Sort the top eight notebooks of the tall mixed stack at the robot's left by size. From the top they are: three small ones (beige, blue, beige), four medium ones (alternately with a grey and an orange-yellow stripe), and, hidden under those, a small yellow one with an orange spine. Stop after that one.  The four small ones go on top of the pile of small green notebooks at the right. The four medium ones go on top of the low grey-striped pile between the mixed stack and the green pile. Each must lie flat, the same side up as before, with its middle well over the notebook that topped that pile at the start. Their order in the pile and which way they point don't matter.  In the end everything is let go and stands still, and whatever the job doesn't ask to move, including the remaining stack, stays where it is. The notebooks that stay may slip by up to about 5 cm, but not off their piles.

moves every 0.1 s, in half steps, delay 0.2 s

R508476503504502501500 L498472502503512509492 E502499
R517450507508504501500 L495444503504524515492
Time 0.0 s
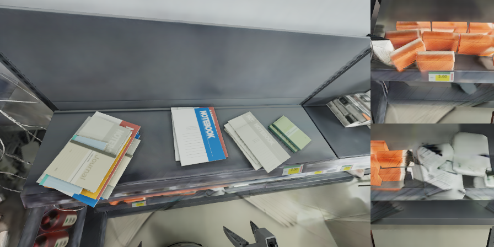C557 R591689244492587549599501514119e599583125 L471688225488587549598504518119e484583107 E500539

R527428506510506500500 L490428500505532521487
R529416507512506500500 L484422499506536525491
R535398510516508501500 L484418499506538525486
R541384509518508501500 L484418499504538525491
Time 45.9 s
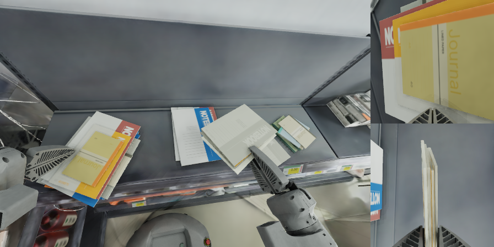C557 R563589292463505593499400505013e644543157 L437610293524571566474570434000e402534153 E500539

R607542517487510496490 L491504507
R601550516487510496490 L491506505
R574558516486506498490 L493506503
R550560514486502498490 L493506503
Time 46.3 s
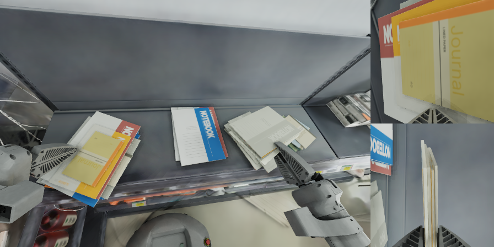C557 R587593299472511595497401511013e647536155 L438611295523571567474571434000e402534155 E500539

R532556515487500496490 L493506503
R526548516490500496490 L494506501
R514536510494500499490 L496504501
R505528507 L496506501
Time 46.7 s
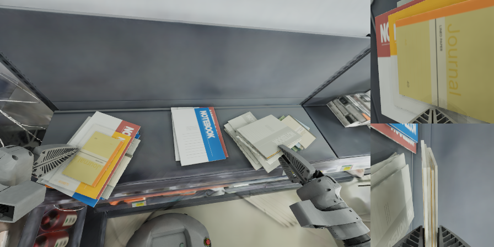C557 R600605302476522595496402521013e648536157 L437613296523571567474571434000e402535155 E500539

R499522504 L496506501
R499518504 L494502501
R498516502500498500524 L496500501
R498518502500498500524 L496500501
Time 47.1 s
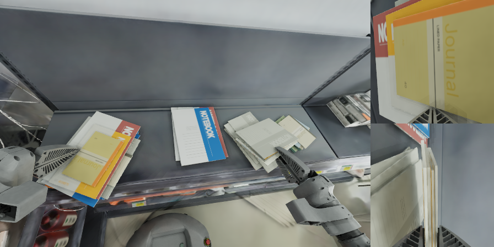C557 R602611303476524594495403523013e648538159 L437614296523571567474571434000e402535155 E500539

R498520502498498500519 L496500501
R498520502 L496500501
R498514502e492514497 L496500501
R498506502e495512495
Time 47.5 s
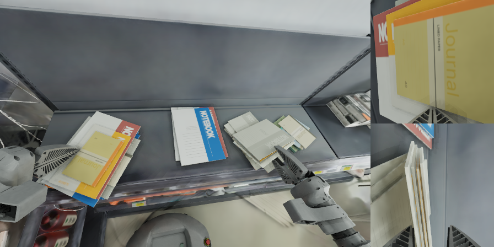C557 R602614303476524594495403523035e647539160 L437614296523571567474571434000e402535155 E500539

R498504500
hold
R498504500
R498504500
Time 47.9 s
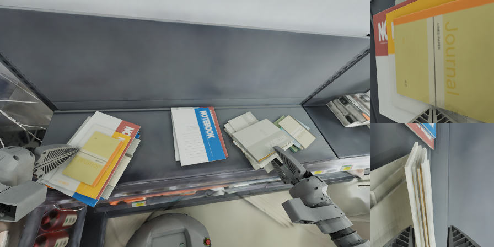C557 R602615303475524594495403524035e646541160 L437614296523571567475571434000e402535155 E500539

R498504498
R498504498
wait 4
R505500485 L502500498
R509500469 L507500497
R511498457 L511500496
R510500451 L511500496
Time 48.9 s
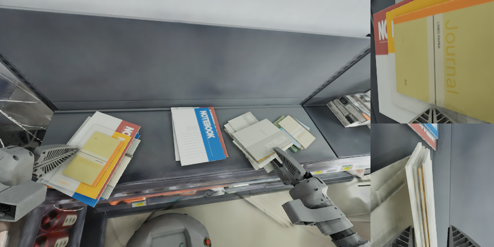C557 R602616302475525594495403524035e646541159 L437614296522571567475571434000e402535155 E500539

R500482449 L509500495
R492462450 L509500495
R484450451 L511502496
R479444454 L511502494
